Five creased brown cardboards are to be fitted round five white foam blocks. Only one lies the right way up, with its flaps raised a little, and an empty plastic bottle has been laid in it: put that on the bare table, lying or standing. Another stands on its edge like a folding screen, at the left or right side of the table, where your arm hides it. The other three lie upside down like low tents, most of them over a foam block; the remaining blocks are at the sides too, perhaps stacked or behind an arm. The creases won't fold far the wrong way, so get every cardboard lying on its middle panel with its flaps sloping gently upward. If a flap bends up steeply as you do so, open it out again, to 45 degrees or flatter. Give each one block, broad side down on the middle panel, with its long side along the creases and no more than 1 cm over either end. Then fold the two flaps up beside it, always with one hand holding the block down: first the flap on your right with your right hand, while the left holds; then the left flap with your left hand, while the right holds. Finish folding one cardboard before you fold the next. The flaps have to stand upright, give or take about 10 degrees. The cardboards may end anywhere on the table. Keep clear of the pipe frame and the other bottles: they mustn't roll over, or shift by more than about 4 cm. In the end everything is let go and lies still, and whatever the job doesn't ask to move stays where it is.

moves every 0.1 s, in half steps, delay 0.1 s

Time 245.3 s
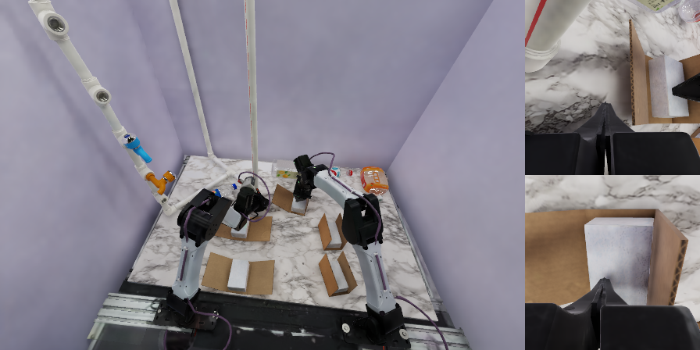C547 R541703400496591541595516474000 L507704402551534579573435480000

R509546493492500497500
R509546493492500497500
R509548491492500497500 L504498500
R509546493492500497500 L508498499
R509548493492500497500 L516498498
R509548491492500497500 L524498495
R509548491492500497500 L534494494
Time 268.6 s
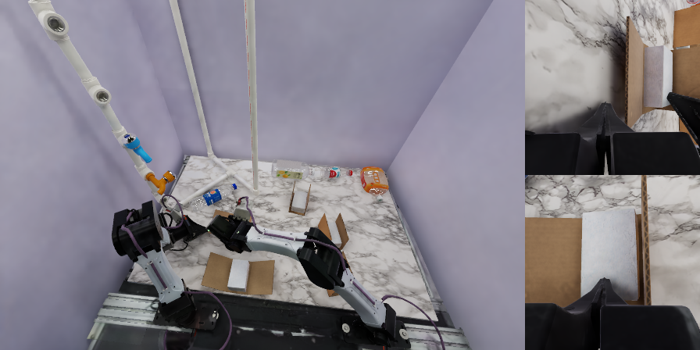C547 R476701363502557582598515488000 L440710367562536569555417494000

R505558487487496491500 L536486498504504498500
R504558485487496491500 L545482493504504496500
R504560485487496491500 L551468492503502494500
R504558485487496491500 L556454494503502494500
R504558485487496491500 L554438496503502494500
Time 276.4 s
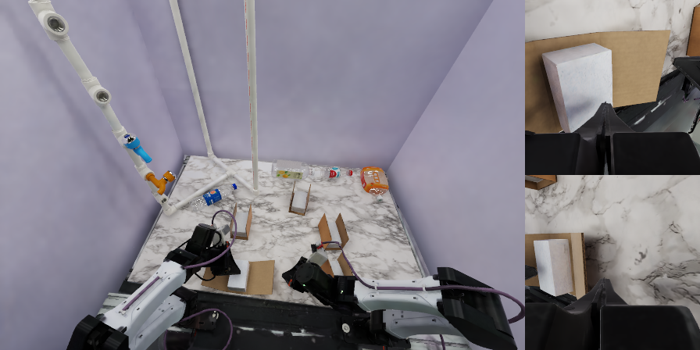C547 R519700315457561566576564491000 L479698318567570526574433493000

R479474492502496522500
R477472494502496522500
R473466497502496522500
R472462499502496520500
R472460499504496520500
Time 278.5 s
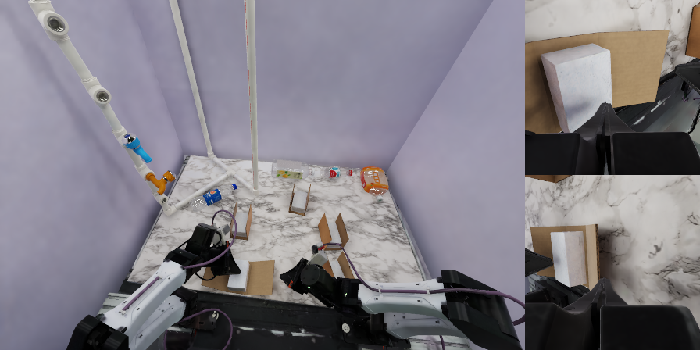C547 R517697313449556565569572493000 L480698318567569526573432493000

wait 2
R498506500 L498508502
R496512500 L496514502
R492520499 L494524503
R490530499 L490532499500500502500
R490534497498500496500 L487536495499500506500
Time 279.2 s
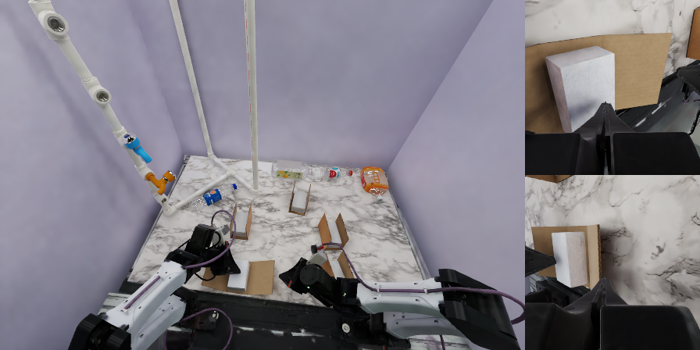C547 R516698313448556565569572493000 L479699319567569527573432494000

R490530499 L487532493499500508500
R494524499 L487526495499500508500
R492522499 L487524495497500508500
R492520499 L487520495497500508500
R492524499 L487520493497498508500
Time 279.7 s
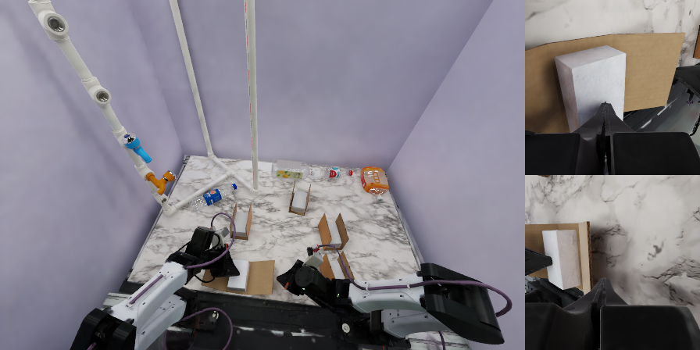C547 R514702313449558564570571493000 L478702318566570526573432495000

R496520498 L487518493499498510500
R498520498 L487518493499498510500
R498520500500502498500 L487520493497498510500
R502520500 L487520493497498510500
R504520502 L487518493497498510500
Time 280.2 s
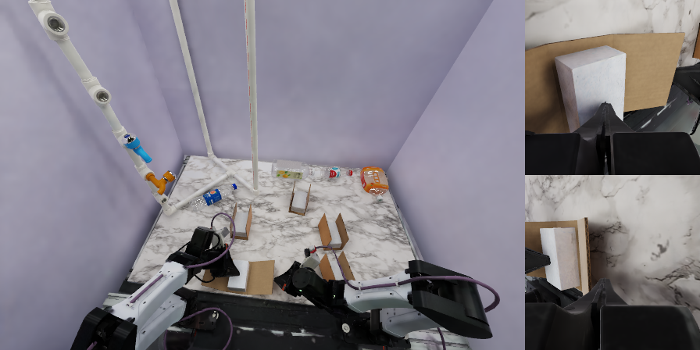C547 R512705313448558563570571493000 L478703318567570526573432494000

R504512502 L487516495497498508500
R504510502 L487516495497498508500
R504510502 L487516495497498508500
R506510501 L489516493497498508500
R506510501 L489516493497498508500
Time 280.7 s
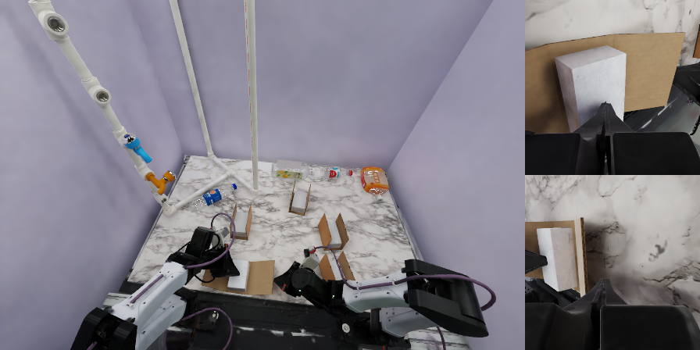C547 R512705313448558563570571493000 L478703318567570527573432494000

R506508501 L489516493497498508500
R506506499 L487516495497498508500
R506506499 L487516495497498508500
R506506497 L489516495497498508500
R506506499 L489516493497498508500
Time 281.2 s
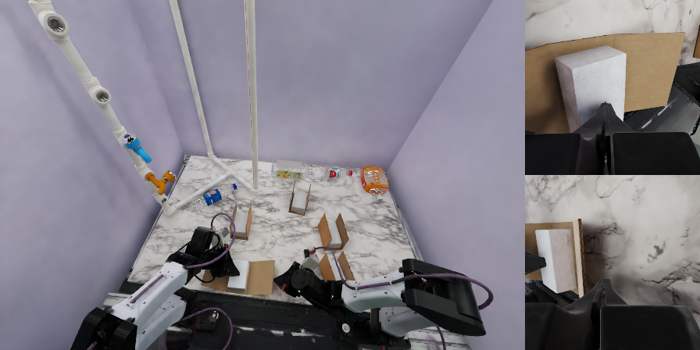C547 R512706313449558564570571492000 L478703318567570527573432494000

R506506497 L489516493497498508500
R506506497 L487516495497498508500
R506506497 L487516495497498508500
R506506497 L487516495497498508500
R506506497 L489516493497498508500
R504504498 L489516493497498508500
L489516493497498508500
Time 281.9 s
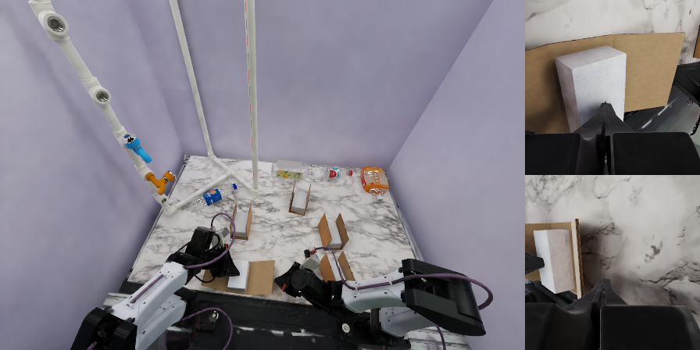C547 R513706313449558564571570492000 L478703318567570527573432494000

L487516495497498508500
L487516495497498508500
R496500500 L489516495497498508500
R494500501 L489516493497498508500
R488500501 L489516493497498508500
R480498502 L487516495497498508500
R468492506 L487516495497498508500
R455482509 L487516495497498508500
R441464515503500506500 L489516493497498508500
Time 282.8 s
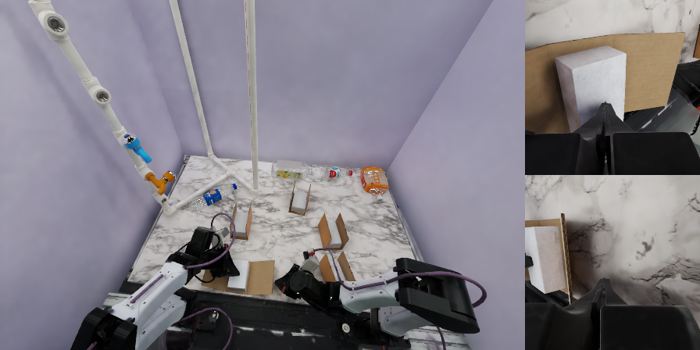C547 R512709312451560563573568492000 L478703318567570527573432494000

R437454515503500506500 L489516493497498508500
R439450513 L489516493497498508500
R441450511 L487516495497498508500
R443456510 L487516495497498508500
R449464510 L489516493497498508500
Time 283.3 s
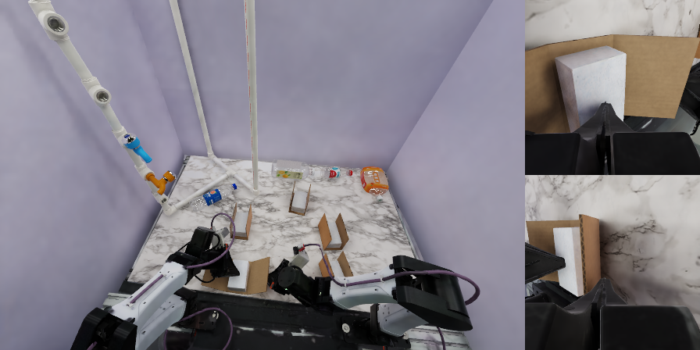C547 R501701314448557563570571493000 L478703318567570527573432494000

R459474509 L489516493497498508500
R464482506 L489516493497498508500
R468484506 L487516495497498508500
R469484508 L487516495497498508500
R471482507 L487516495497498508500
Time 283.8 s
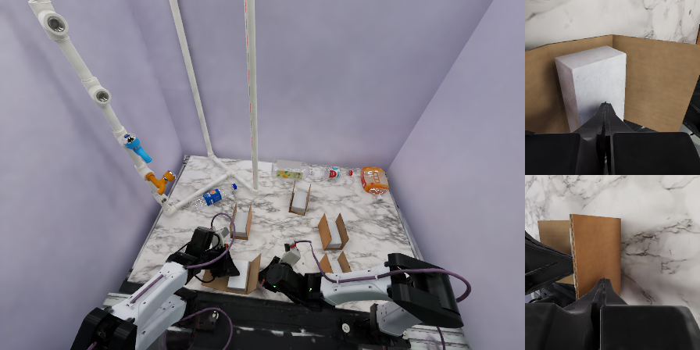C547 R495699314449559563571570493000 L478703318567569527573432494000

R475482507 L489516493497498508500
R475482507 L489516493497498508500
R473482507 L489516493497498508500
R473482507 L487516493497498508500
R475482507 L487516495497498508500
